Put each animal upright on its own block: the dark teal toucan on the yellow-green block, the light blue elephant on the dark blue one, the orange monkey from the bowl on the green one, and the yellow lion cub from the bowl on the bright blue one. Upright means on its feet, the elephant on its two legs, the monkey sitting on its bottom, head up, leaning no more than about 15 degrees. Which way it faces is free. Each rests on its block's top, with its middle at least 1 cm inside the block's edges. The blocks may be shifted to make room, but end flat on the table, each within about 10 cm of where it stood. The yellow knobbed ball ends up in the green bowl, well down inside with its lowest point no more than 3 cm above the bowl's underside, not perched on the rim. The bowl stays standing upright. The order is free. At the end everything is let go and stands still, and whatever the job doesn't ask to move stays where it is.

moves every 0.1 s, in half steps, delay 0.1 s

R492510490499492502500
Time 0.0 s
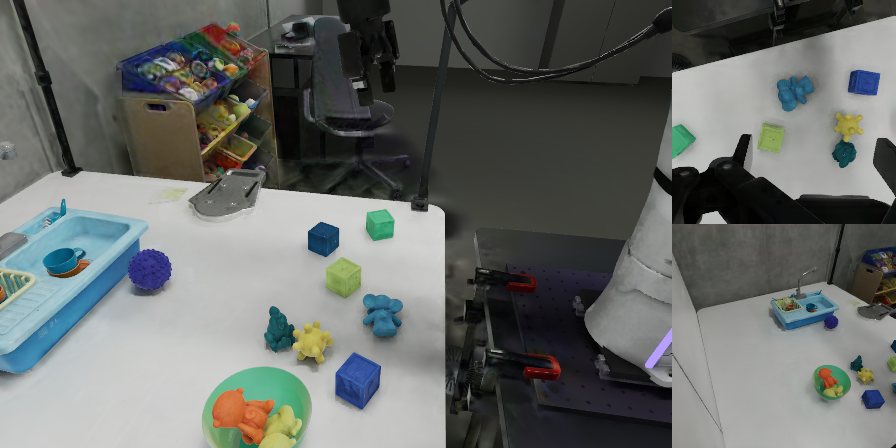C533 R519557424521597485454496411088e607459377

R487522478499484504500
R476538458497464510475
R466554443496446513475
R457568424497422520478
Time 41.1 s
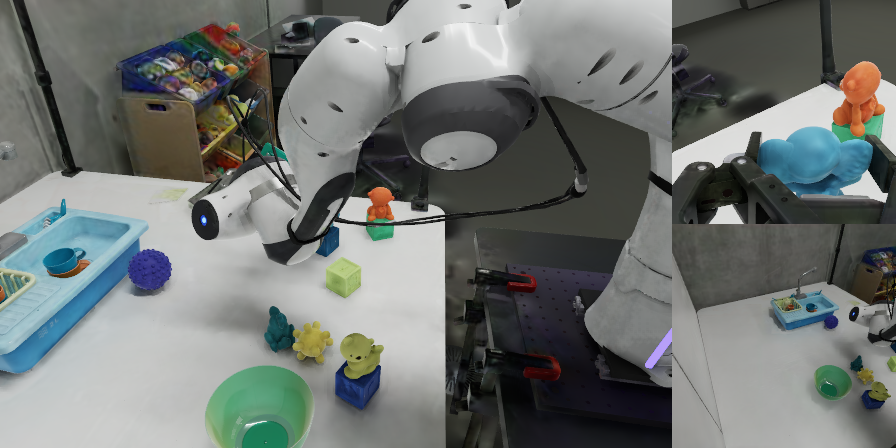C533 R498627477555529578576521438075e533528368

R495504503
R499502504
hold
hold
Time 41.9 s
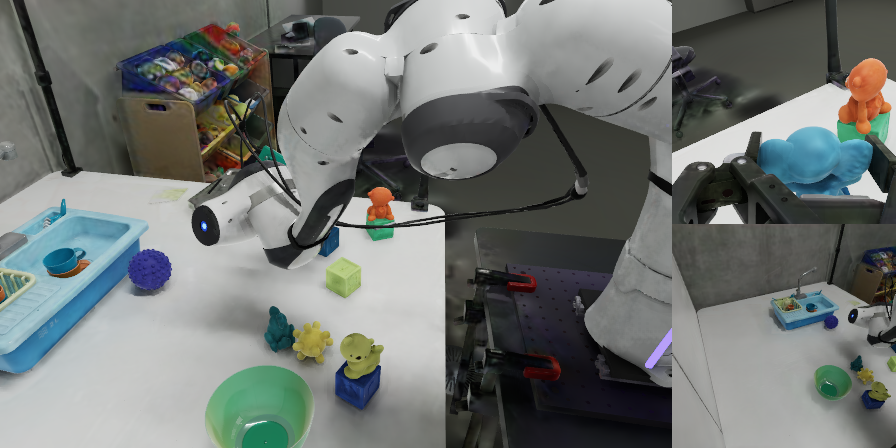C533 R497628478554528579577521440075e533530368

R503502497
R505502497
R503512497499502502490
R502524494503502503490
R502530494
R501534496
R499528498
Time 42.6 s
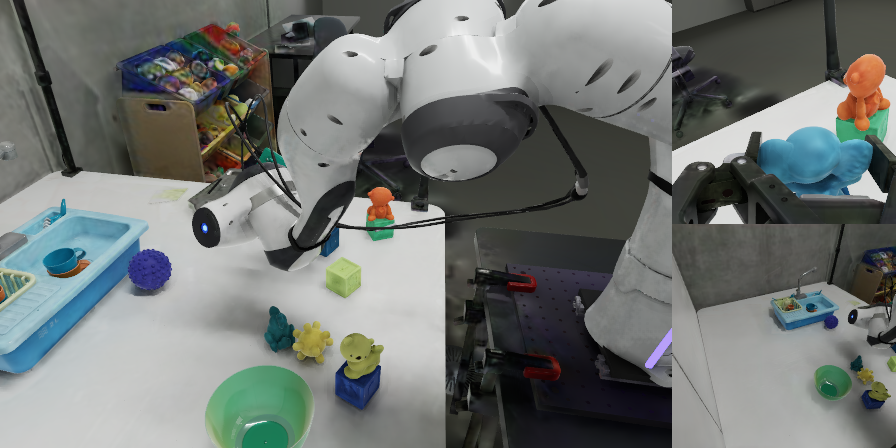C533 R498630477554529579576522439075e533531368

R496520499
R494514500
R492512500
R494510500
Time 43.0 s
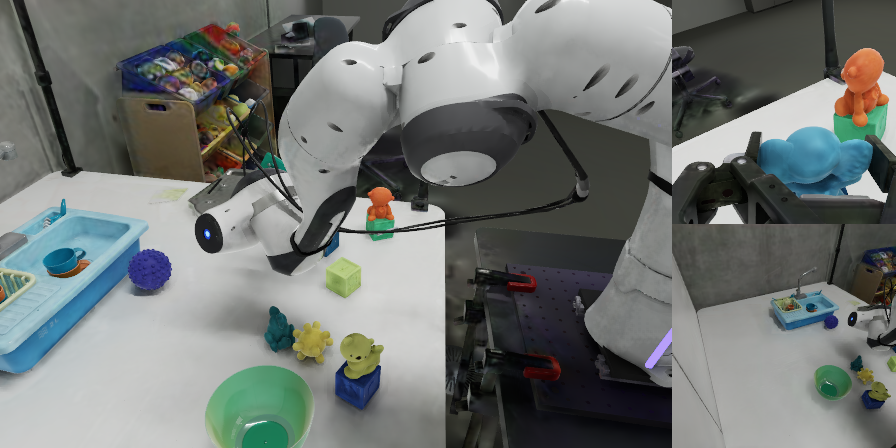C533 R498631477554528579577522440075e533532368

R494512500
R496510501500502500514
R496510499500502500513
R498506499500502500513
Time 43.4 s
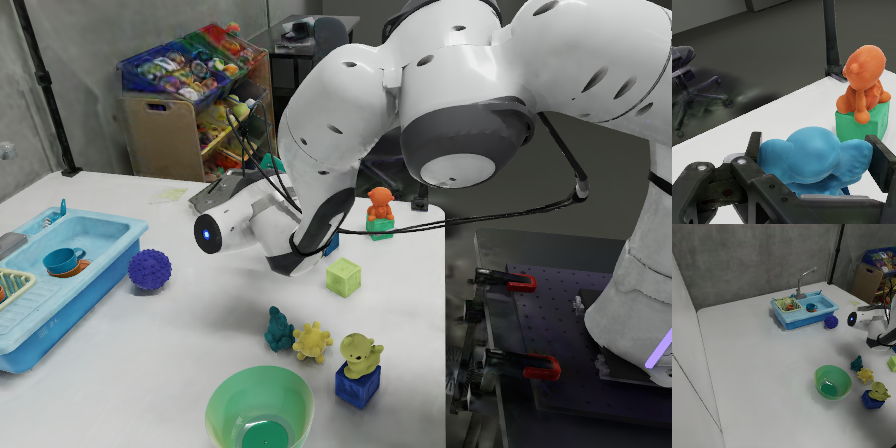C533 R497632478554529579576523440080e533533368

R501504498500500500508
hold
R504494499
R502492499
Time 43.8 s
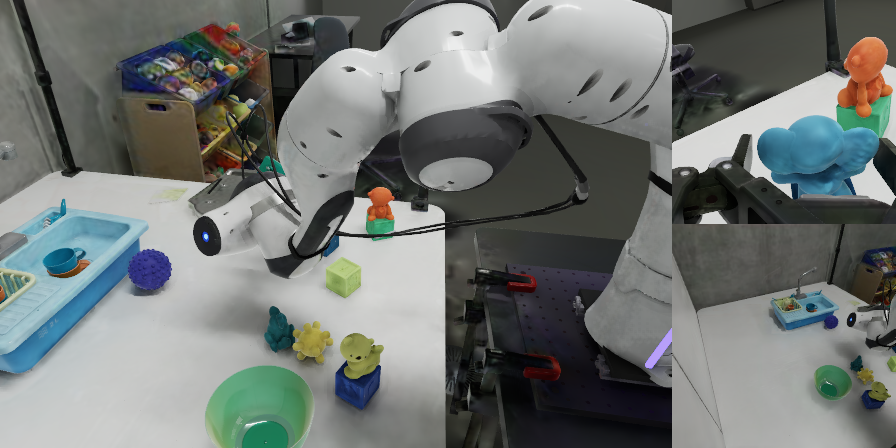C533 R497633478554529579576523439088e533533369

R502492499
R502492499
R502492499
R502494499
R501494498
R501494498
R501494498
R501494498
R501494498
R502496499
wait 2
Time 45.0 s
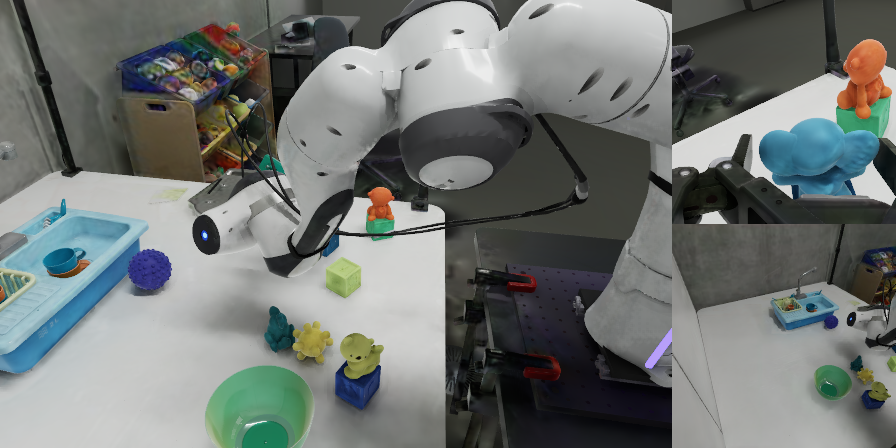C533 R497632477554529579576523439088e533533369

hold
hold
hold
hold
hold
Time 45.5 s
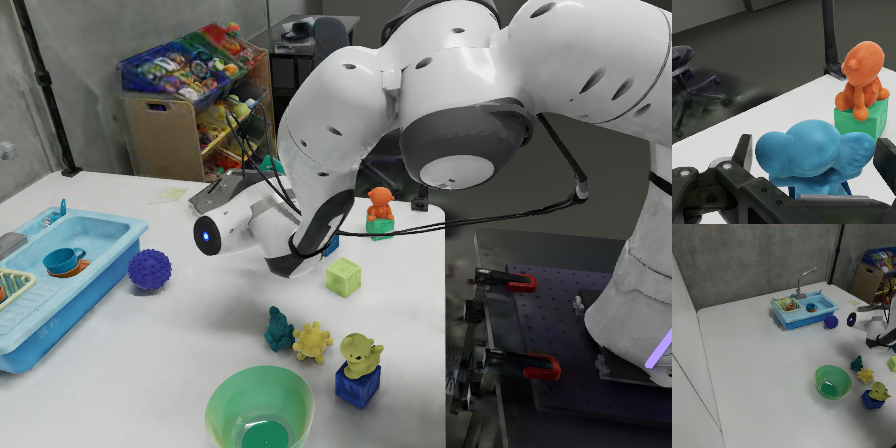C533 R498632477554528579576523439088e533533368

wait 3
R489496489
R480492476
R467488445490496499500
R459484422478494496500
R457486384453486491468
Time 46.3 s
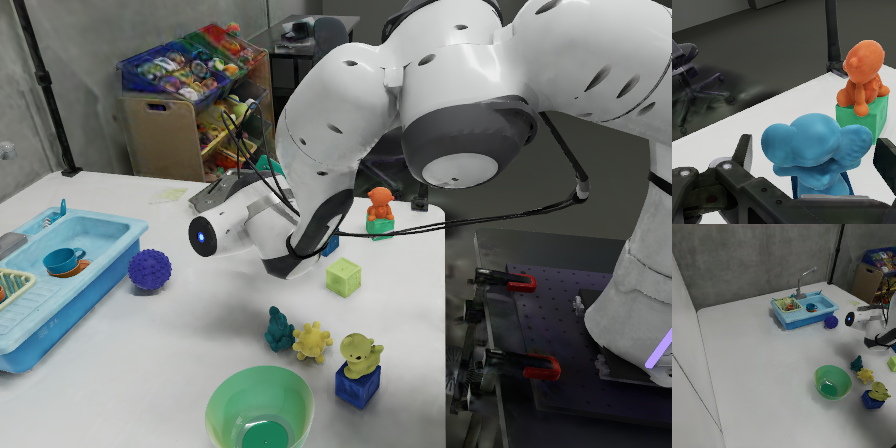C533 R492631470551532580579520442087e534527366

R460486358433478488468
R468488336416466487470
R474490325407456491479
R481494319404446494488
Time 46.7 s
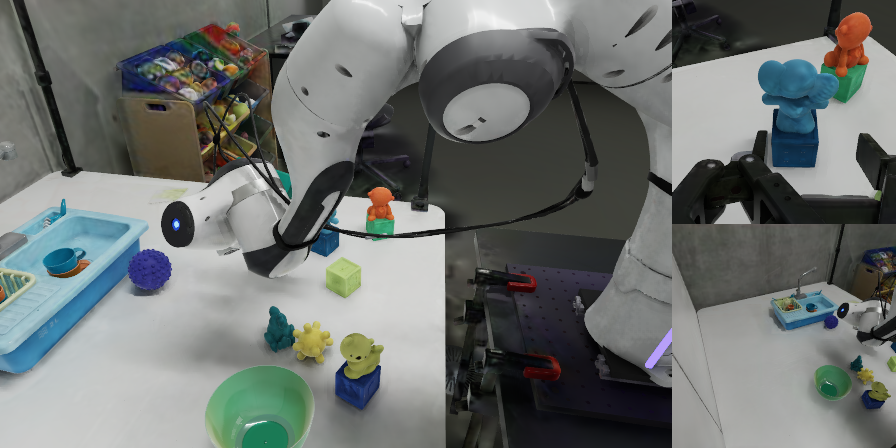C533 R485630451543553573587497451058e538514364

R488498318405440497500
R493504324411434500500
R494506332416428504500
R494512349423426508500
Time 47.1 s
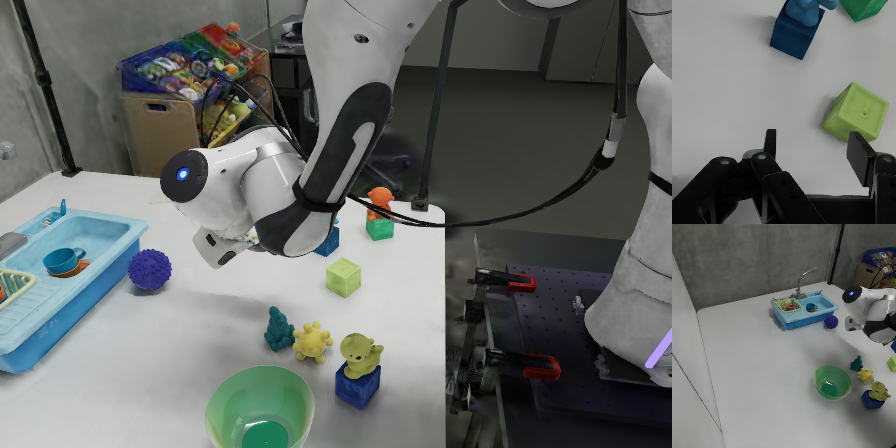C533 R480631422522581554598482488055e547494367

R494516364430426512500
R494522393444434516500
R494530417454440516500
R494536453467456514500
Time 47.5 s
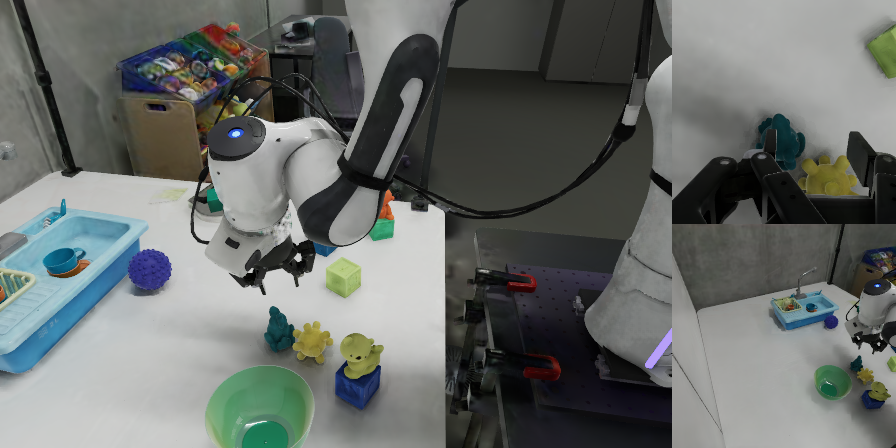C533 R478634401500595531595491529055e554485374

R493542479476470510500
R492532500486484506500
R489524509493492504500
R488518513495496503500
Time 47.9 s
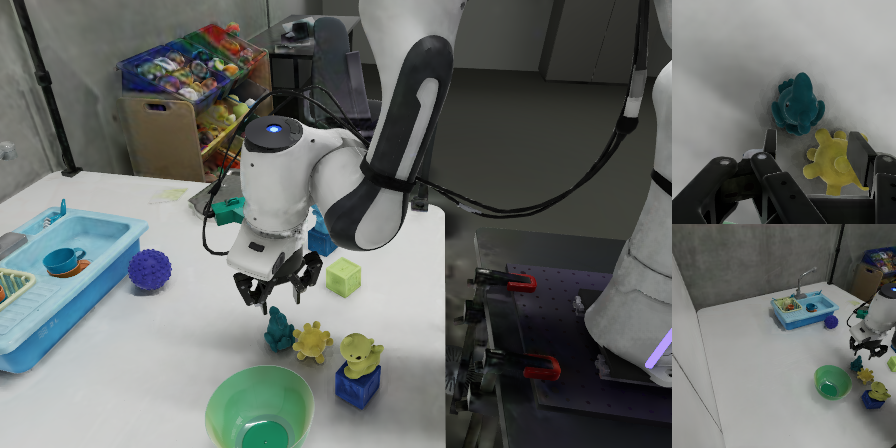C533 R479637396493597522591497541055e555485378

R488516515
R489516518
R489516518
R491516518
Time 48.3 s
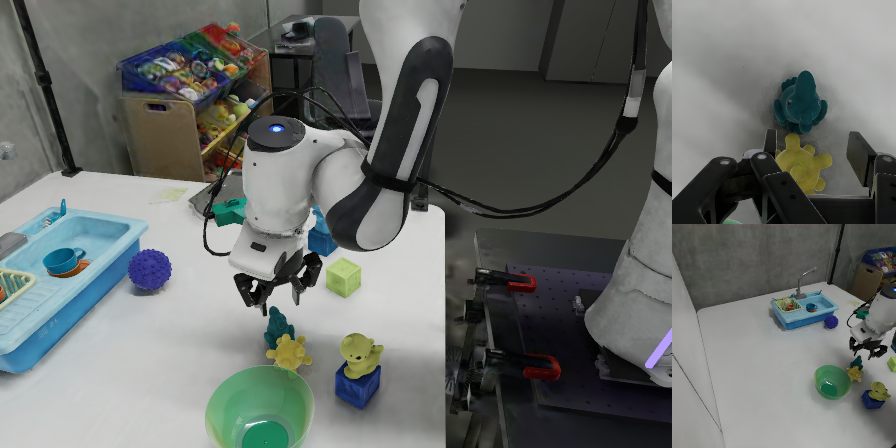C533 R479637397492598521590498543055e554485378

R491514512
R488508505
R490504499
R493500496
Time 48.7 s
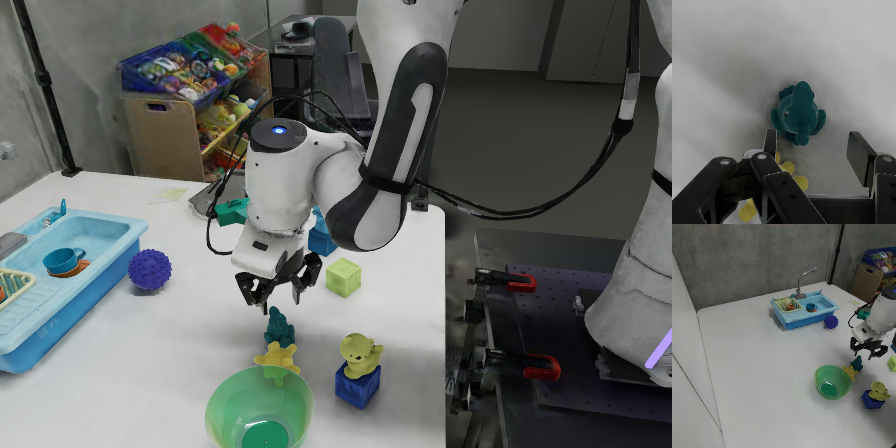C533 R478639398492598520591499543055e553486380

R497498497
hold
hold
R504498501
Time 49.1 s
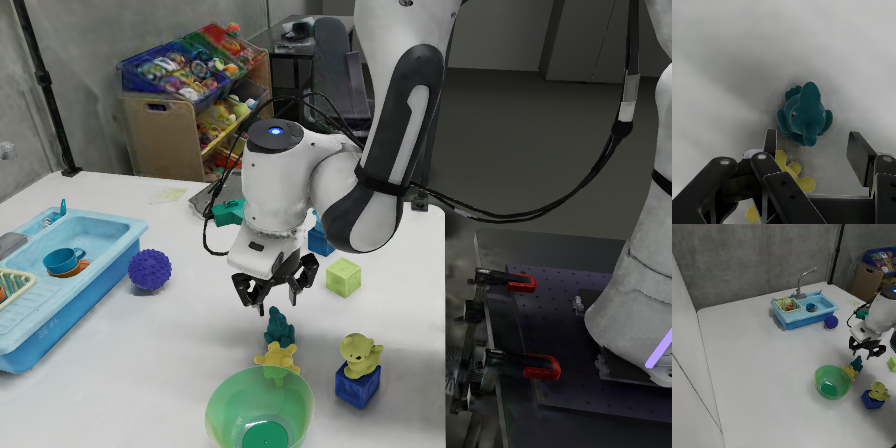C533 R477639398492598520591499542055e553487380

R504498501
R504498501
R504498501
R504498501
R504498501
R504498501
R503518505
R502538509
R498556514
R491568516
R484564514
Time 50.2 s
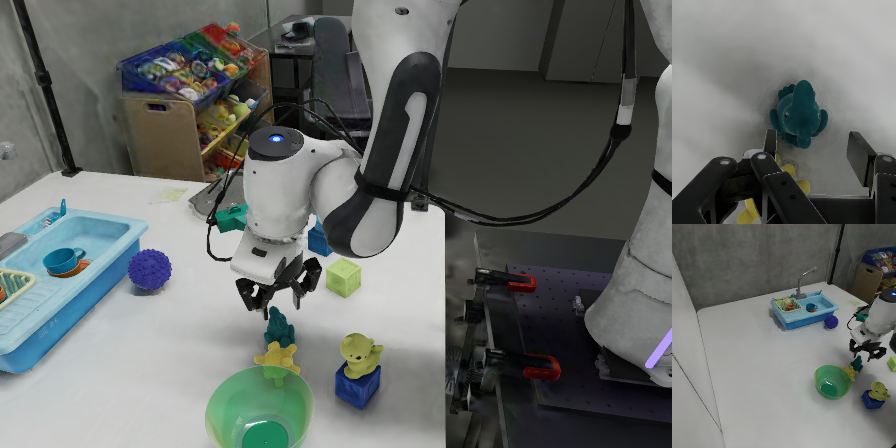C533 R479644399494598520591497542055e551490380

R480556513
R481538509
R482522505502500507500
R482510503502500507500
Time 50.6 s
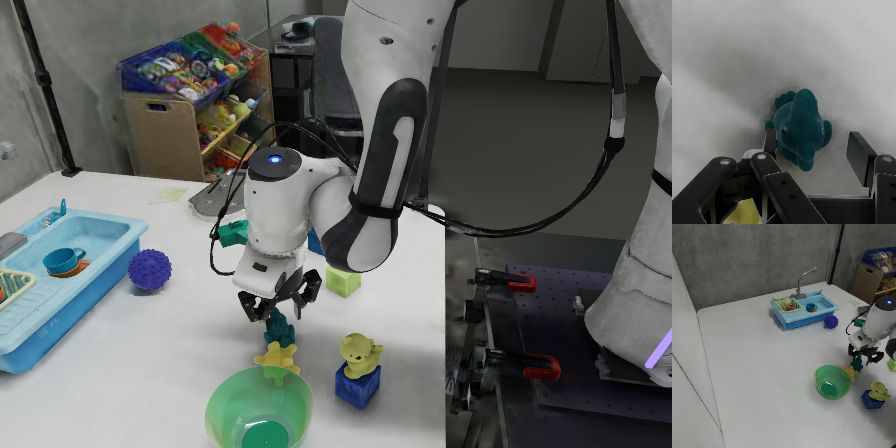C533 R478650401495598520591497542055e547494381

R485504502
R485504500
R487504501
R491506502
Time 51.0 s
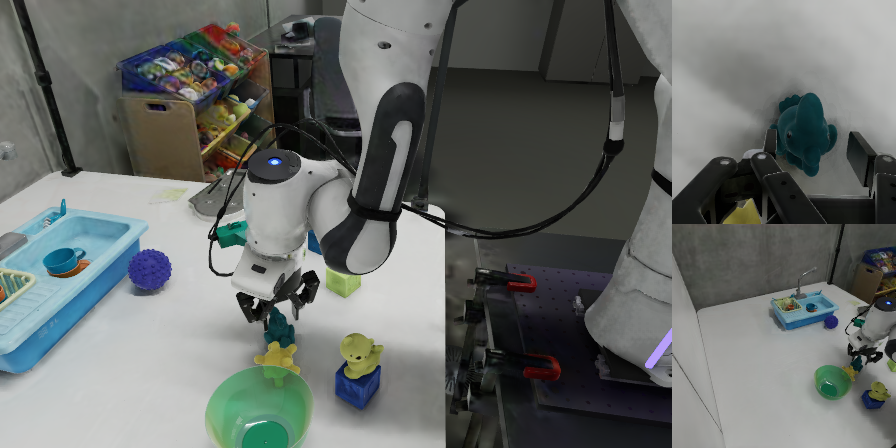C533 R477650401493598520591498542055e547495380

R496506501
R498504501500500500460
R498502501500500500460
R498500501500500500460
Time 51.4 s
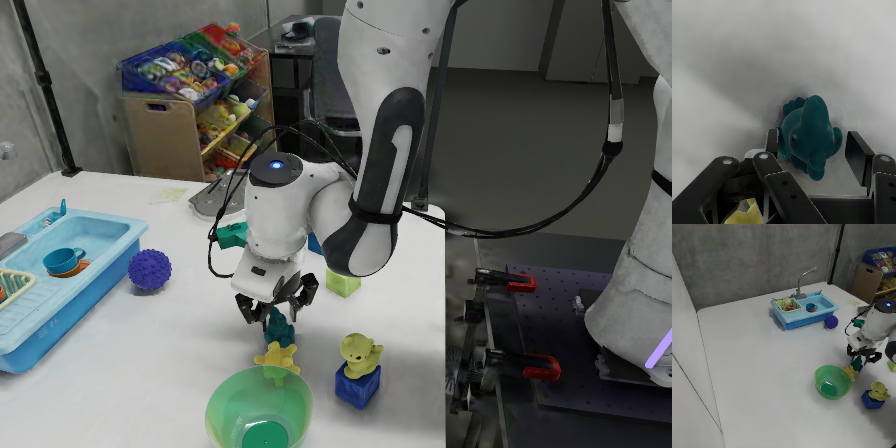C533 R476651401492598520591499542044e546496380

R500498500500500500460
R502498501500500500465
R502498501500500500474
R502498501500500500476
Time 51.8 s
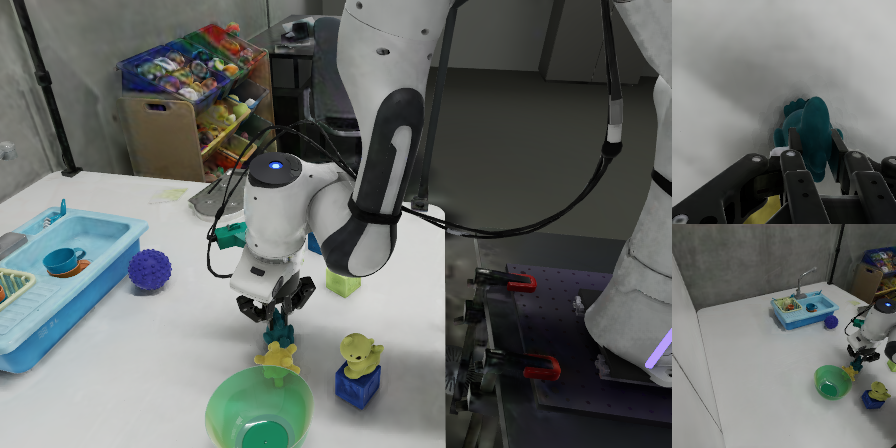C533 R476651401492598521591499542024e546496380

R502498501500500500476
R502498501500500500476
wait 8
R502484501
R502468501
R515442514498504499490
R528420526499510498490
R559406556499518496490
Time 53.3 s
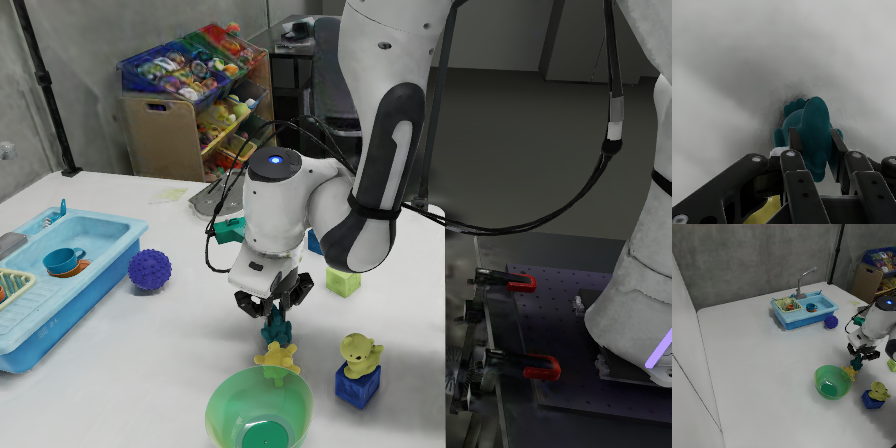C533 R476645404491597521592500539024e550491382

R585400575498524493490
R609406594496530493490
R622414606496532493490
R626430607496532493490
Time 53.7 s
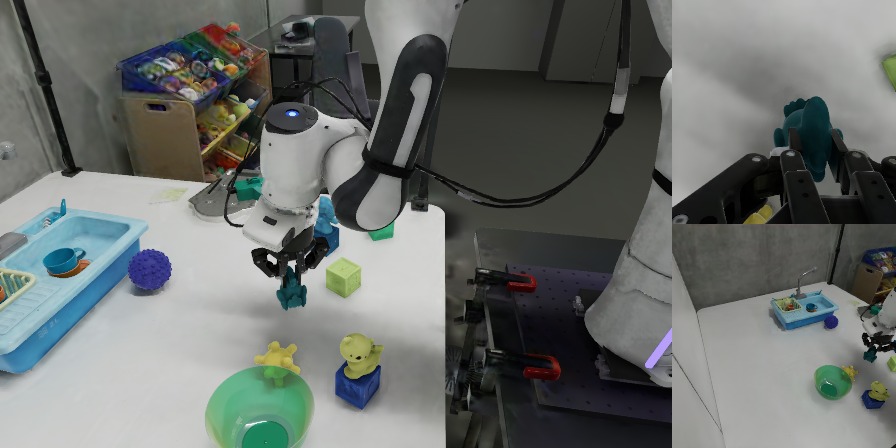C533 R486635418494597523596500527024e558484386

R625444605496532493490
R609470586496528493490
R592490571496526493490
R564512540497518495490
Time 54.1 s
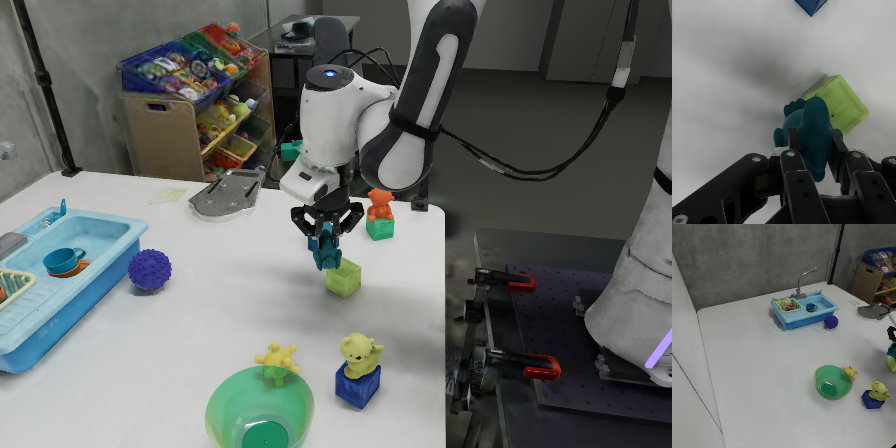C533 R502630436499597523599498511024e566478391

R539526517497512495490
R516522500497506497490
R504518493
R498512493
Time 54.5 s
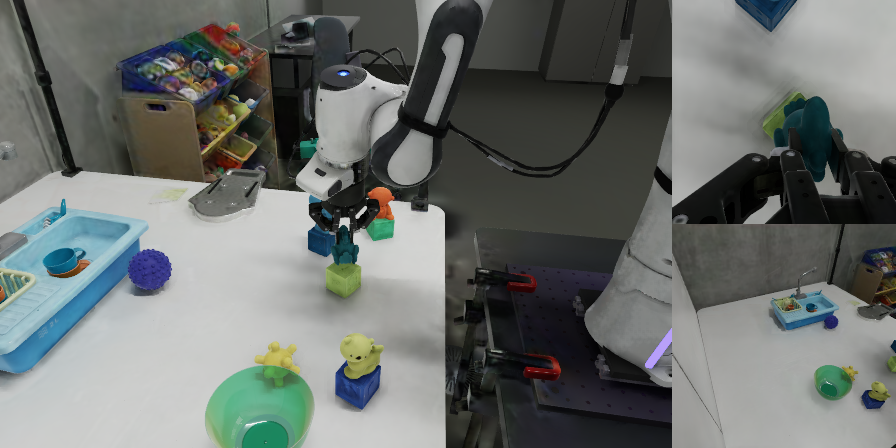C533 R507632439502597523600496507024e567478393

R493508494
R493506494
R493506496
R493506496
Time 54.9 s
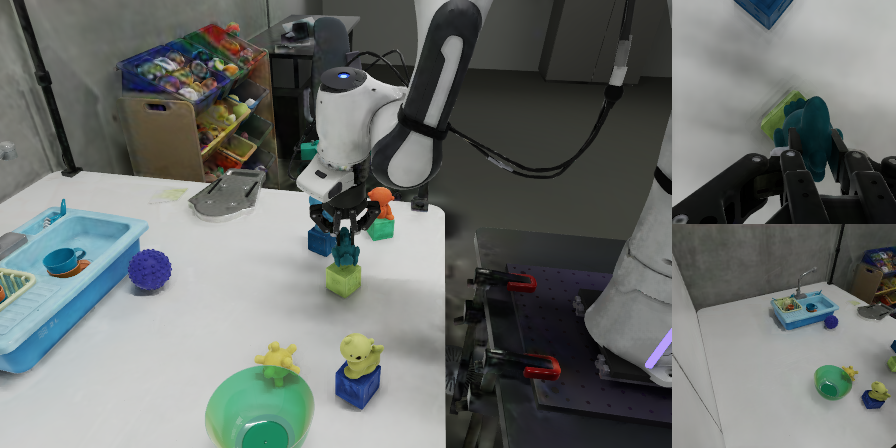C533 R507632439502597522600496506024e566478393

R495504496
R495502496
R494500498
R496500501
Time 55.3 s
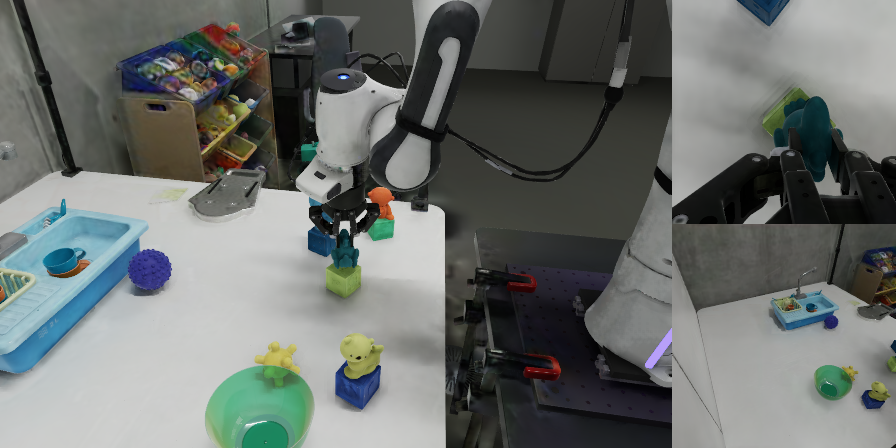C533 R507633438502598522600497505024e566479393

hold
hold
hold
hold
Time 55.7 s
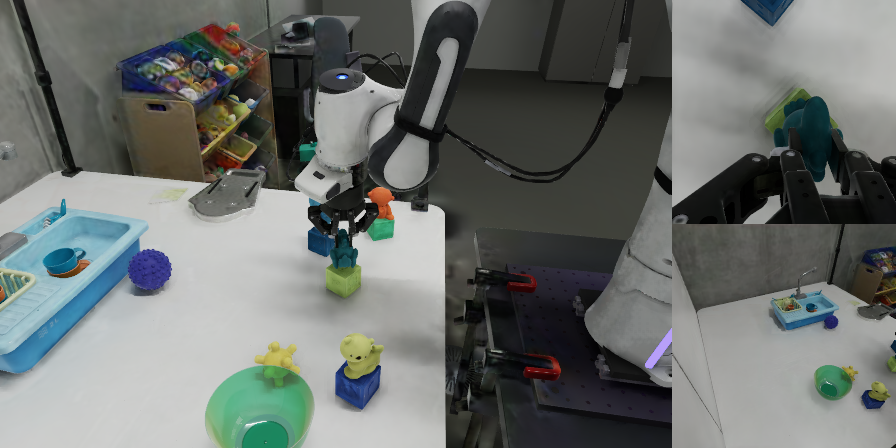C533 R506633438502598522600497506024e565479393

hold
R502508501501500502490
R504518501505500504490
R504526501505500504490
R506530500505502504490
R506526500
R506520502
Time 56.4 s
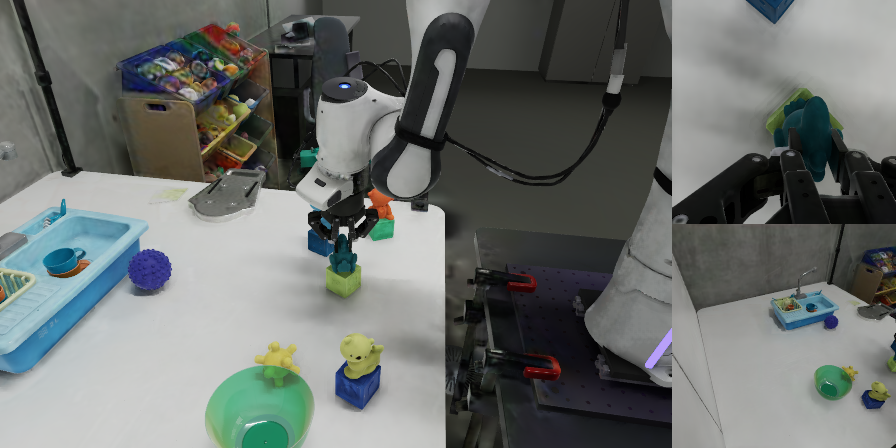C533 R507637437501597522600498506024e562481393

R505510505
R503504505
R503502505
R503502505
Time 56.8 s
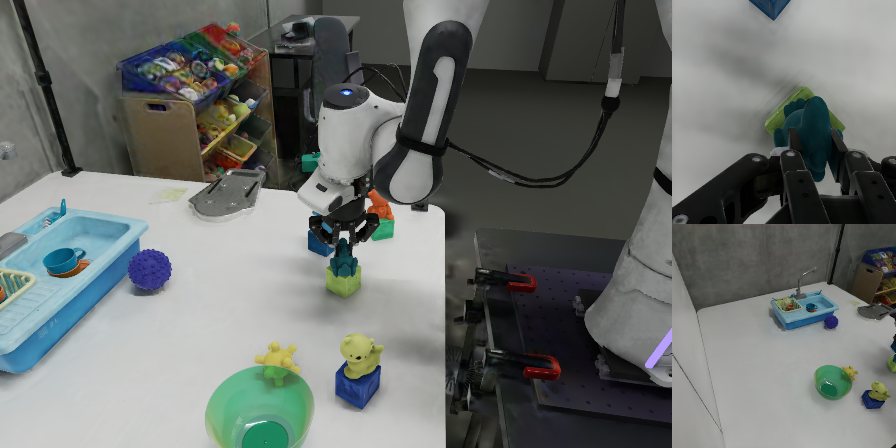C533 R506638437500597523600498506024e561482392

R503502505504500501532
R505502505504500499532
R503502505502500499532
R501502502502502501524
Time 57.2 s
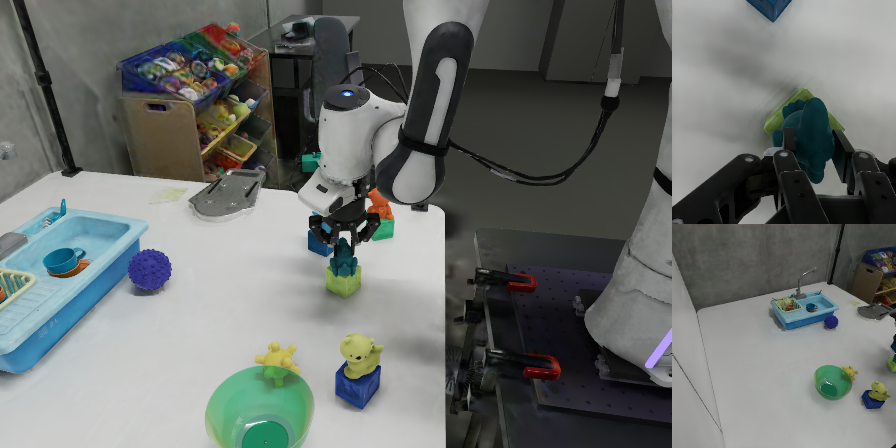C533 R507638438501597524600498506040e561482392

R499500502500500500516
R499498502500500500507
hold
hold
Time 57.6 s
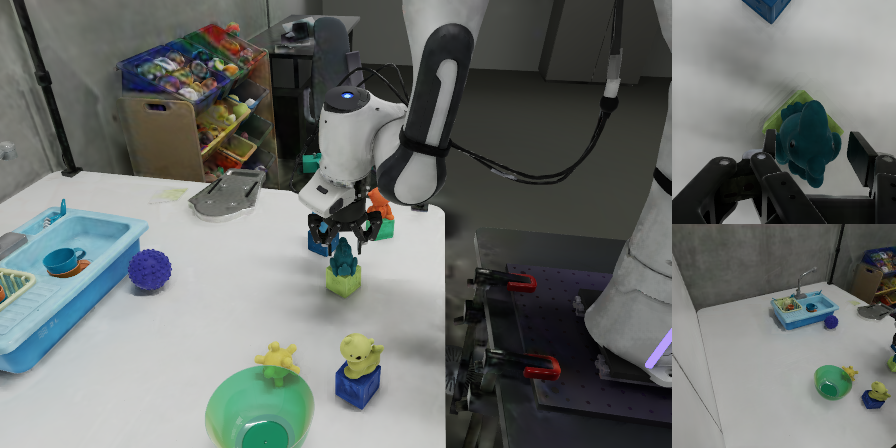C533 R507638438500597524600498506056e561482392

hold
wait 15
R501482498
R501468498
R494444486500504500500
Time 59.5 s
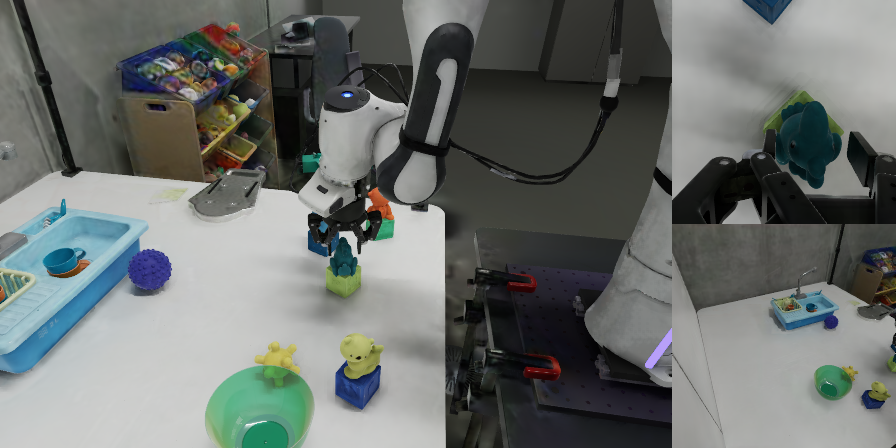C533 R506637438501597524600498506056e563481392

R487428473499506498500
R473428439497512497532
R463434409495518495532
R447458377493522494530
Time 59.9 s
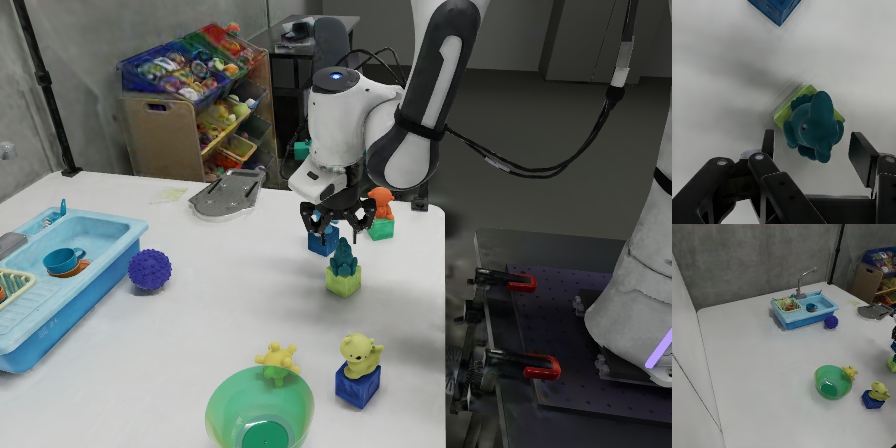C533 R503628433503597524600496504066e566477389

R435478358494526492521
R425500349494528490513
R420518347496528491500
R417536351496528491500
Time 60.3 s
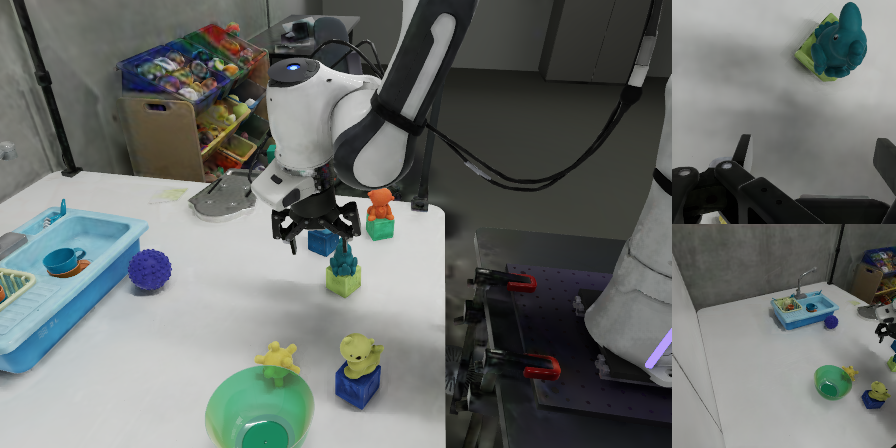C533 R493624412509597521599492494088e565476383

R416552354497528489500
R419568364497528489500
R421576372497528489500
R432582392499528489500
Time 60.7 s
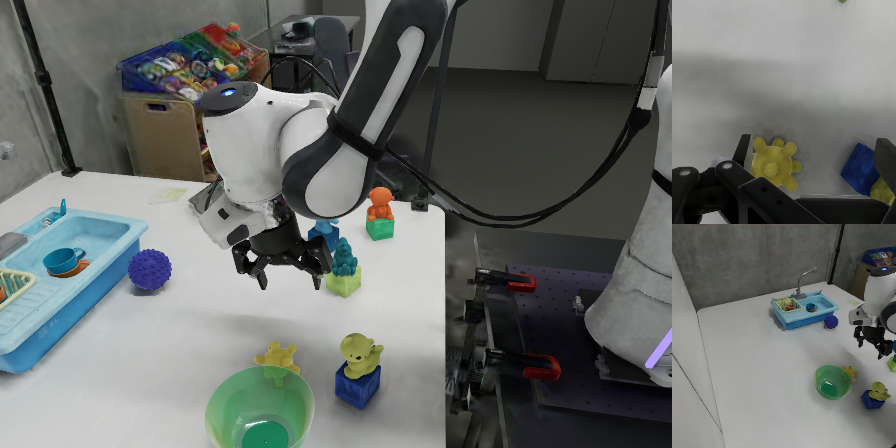C533 R482628390516597518598487484088e557482377

R442584409499526489500
R461580439500520492500
R476576460499516496500
R485558477499512498500
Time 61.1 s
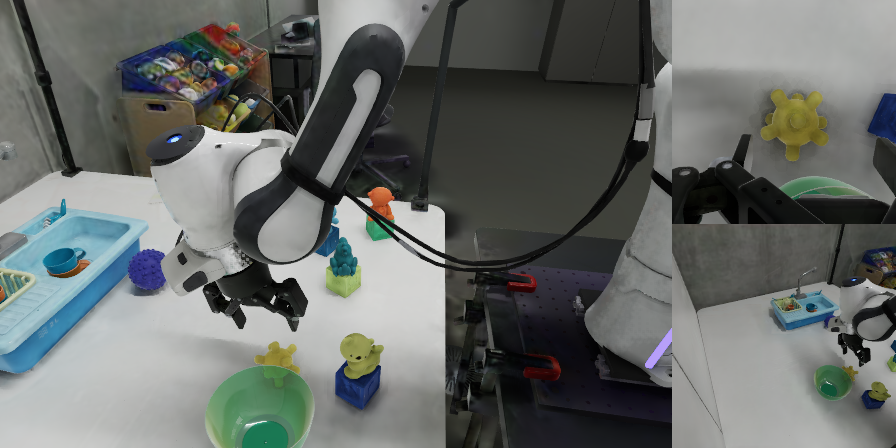C533 R476637380521596516596483477088e550490374

R492540485499510498500
R493526488500510500500
R495520488500508500500
R497518489500508500500
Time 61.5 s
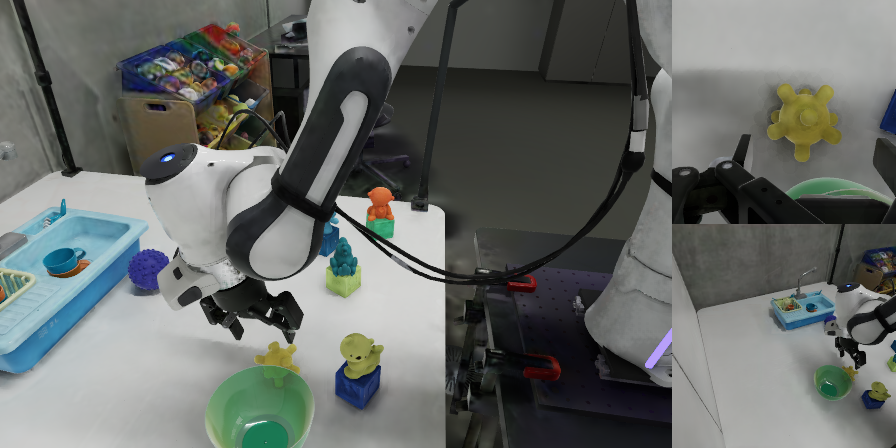C533 R475640380522596516595482476088e547494373

R499518489501508498500
R499518489501506498500
R500514494
R498508499
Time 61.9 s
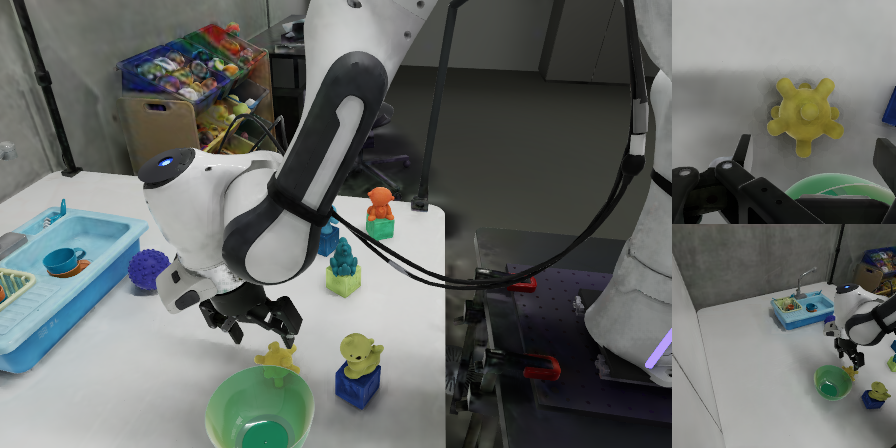C533 R475642378523596514594482473088e546495373

hold
R501498504
R501496504
R502496501
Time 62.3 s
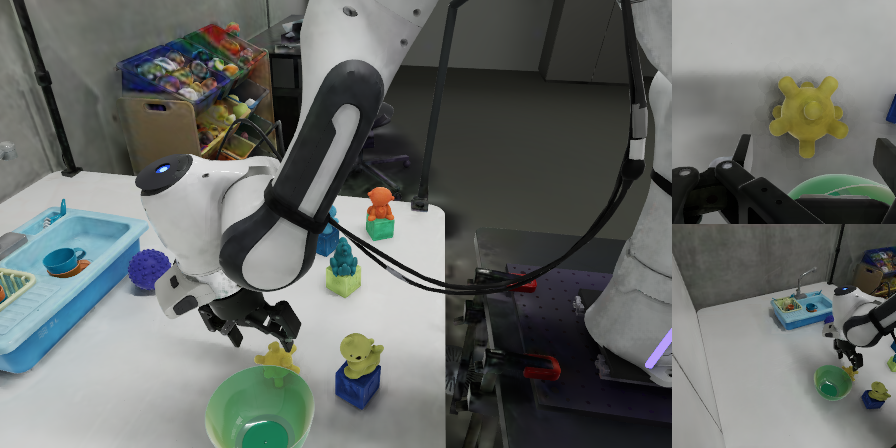C533 R475642378523596515594482472088e545496372

R502496501
R502496499
R502496499
R502496499
R502496499
R502496499
R508516502
R511536507
R516554509
R518568511
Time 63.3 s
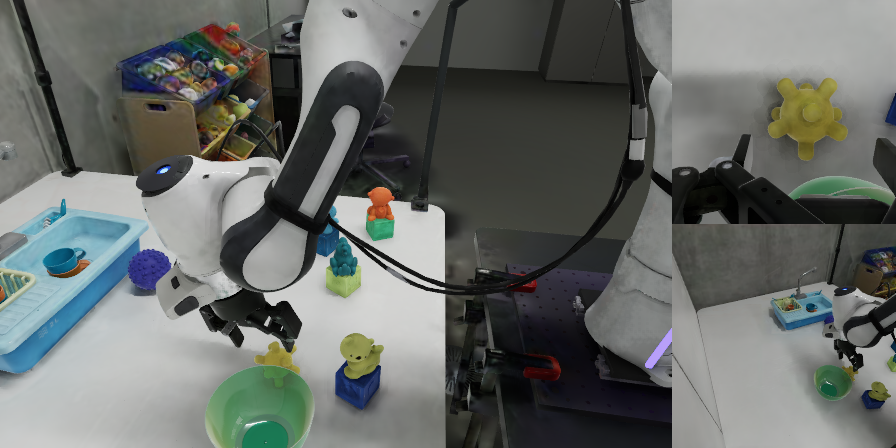C533 R476644379524596515594481472088e545497372

R511568511
R506562510
R498544508
R492528506
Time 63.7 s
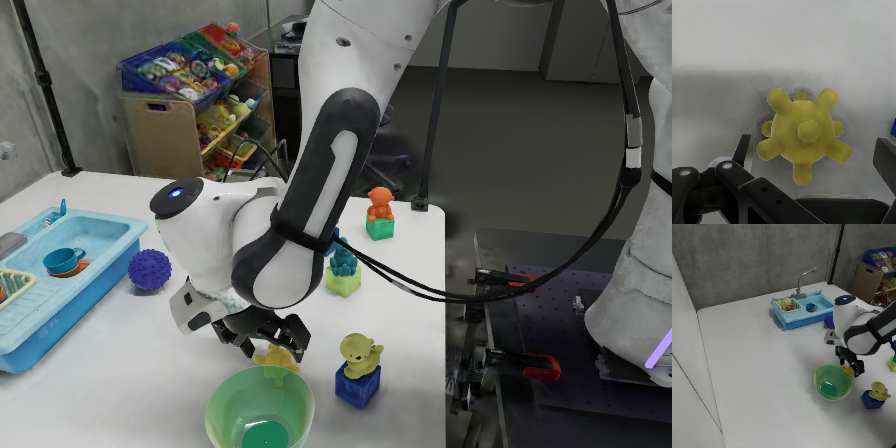C533 R479652380526595515594479472088e543500372

R488516505500500506500
R486512505500500506500
R489512503500500506500
R491512504
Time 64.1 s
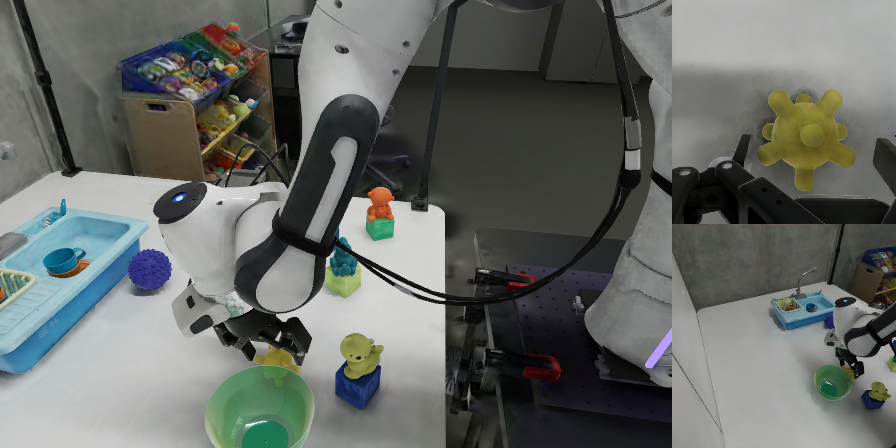C533 R478652380524596515594481472088e542501372

R495512503
R499508504
R499504504500498500460
R499500504500500500460
